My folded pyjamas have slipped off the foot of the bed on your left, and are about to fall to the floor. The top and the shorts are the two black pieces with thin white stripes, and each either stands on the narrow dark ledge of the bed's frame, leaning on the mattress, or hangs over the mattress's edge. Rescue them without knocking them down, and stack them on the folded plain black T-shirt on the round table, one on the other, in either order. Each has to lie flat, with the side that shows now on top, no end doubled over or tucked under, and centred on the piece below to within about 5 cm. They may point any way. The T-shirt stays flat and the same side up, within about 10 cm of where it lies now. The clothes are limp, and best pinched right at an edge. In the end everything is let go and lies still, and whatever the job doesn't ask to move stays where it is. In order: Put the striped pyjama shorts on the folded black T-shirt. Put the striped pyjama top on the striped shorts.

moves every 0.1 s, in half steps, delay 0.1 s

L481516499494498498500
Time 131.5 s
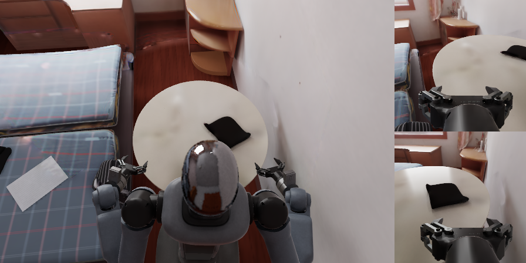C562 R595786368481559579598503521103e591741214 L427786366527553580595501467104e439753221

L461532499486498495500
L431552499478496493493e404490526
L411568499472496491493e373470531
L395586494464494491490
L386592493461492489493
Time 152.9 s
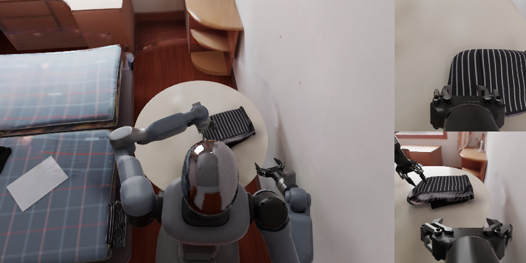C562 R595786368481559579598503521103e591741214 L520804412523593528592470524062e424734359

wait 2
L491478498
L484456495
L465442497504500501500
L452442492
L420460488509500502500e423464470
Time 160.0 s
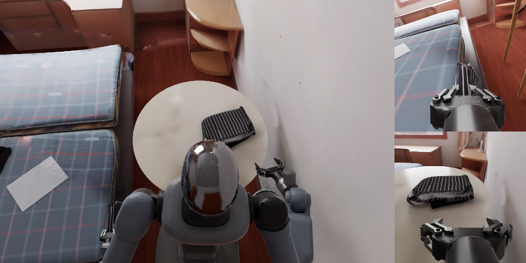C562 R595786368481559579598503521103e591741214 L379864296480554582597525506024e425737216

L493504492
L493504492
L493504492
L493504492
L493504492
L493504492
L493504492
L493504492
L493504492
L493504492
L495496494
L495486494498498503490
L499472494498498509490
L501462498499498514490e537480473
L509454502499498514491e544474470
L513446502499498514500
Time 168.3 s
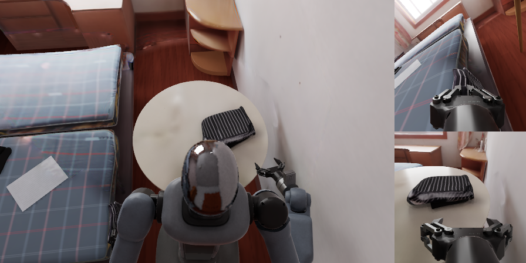C562 R595786368481559579598503521103e591741214 L385862296462545581583555509015e433743215

L516514492
L516514492
L516514492
L514514491
L514514491
L516514492
L516514492
L514514491
L514514491
L516514492
L519512491
L523510492
L523500492
L519492491
L510484493
L503476500501500496500
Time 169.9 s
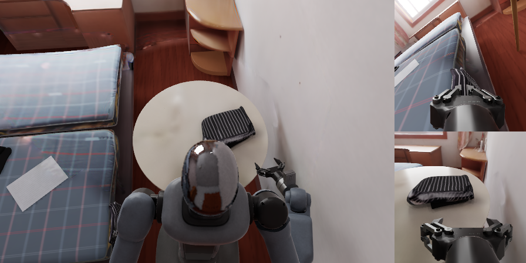C562 R595786368481559579598503521103e591741214 L388861295463547580584554507013e433740214

L499480504503500485505
L492486504504502478505
L491490506504502471511
L490490503505500464509
L494490505504500461514e468474503
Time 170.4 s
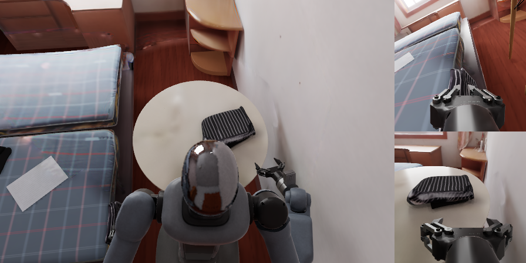C562 R595786368481559579598503521103e591741214 L387859295475553581594532509024e425733214

L496492502503502460510e478482503
L489490502505500464512
L484492501504502471508
L490496500502502477508e502504501
L495498496500500483505e520510493
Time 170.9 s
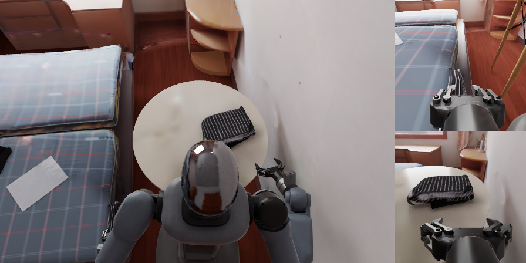C562 R595786368481559579598503521103e591741214 L386859295493556583600502508039e418729216

L490496500502496494500
L492498504
L498498503
L498498503
L498498503
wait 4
L490500500501500498505
L483500500500500500505
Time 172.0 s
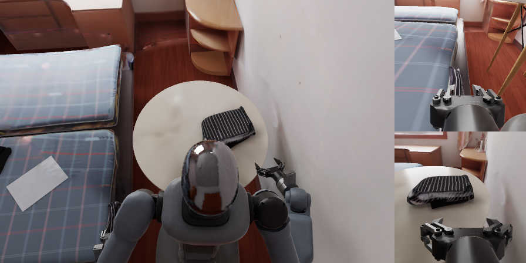C562 R595786368481559579598503521103e591741214 L385859295495555583600496509044e421731215

L472504497e516516499
L471508499e523524499
L475514497
L484518495
L495518496
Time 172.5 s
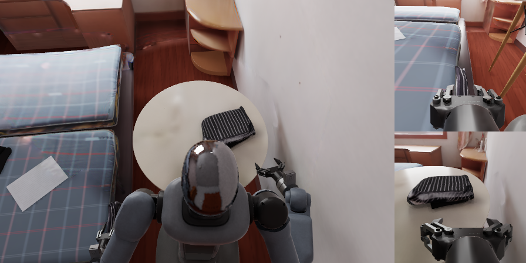C562 R595786368481559579598503521103e591741214 L379861295495555583600497509047e423735216

L501518498e528528503
L508514499e537526497
L506508499
L510508500
L517510500
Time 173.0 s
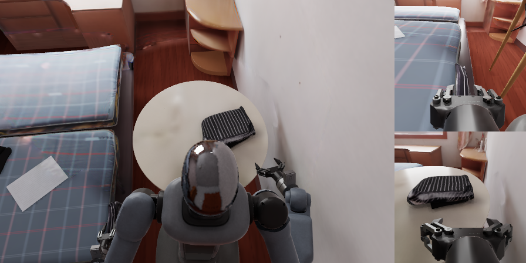C562 R595786368481559579598503521103e591741214 L380864295494555583600497509047e428740216

L523512499e524514498
L527514500e527516497
L527516497
L525520496496502495500
L515510496
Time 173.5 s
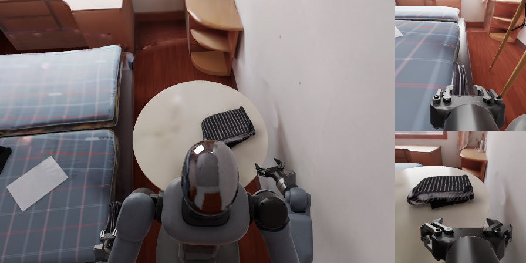C562 R595786368481559579598503521103e591741214 L382865296494554584600498509048e431742215

L515510496
L515510493
L515510493
L515510493
L513510492
L513510492
L515510493
L515510493
L513510492
L513510492
L515510493
L515510493
L518510493
L522508494
L526508495
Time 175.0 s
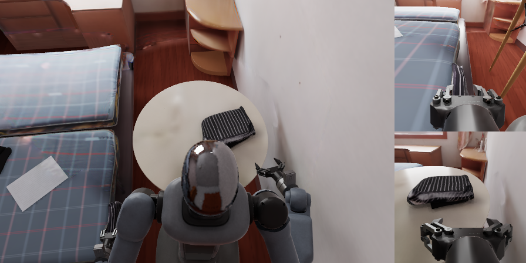C562 R595786368481559579598503521103e591741214 L383865296494554584600498509048e431742216

L528510493
L523510492
L523510492
L522510491
L519510491
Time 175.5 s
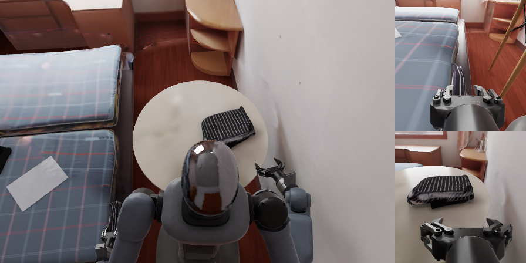C562 R595786368481559579598503521103e591741214 L385865297493554584600498509048e432741215

L517510490
L517512490
L517512490
L517510490
L517510490
L517512490
L517512490
L516512489
L516512489
L514512491
L514512491
L509504492
L503494492
L496488492497502500500
L485482494498502506500
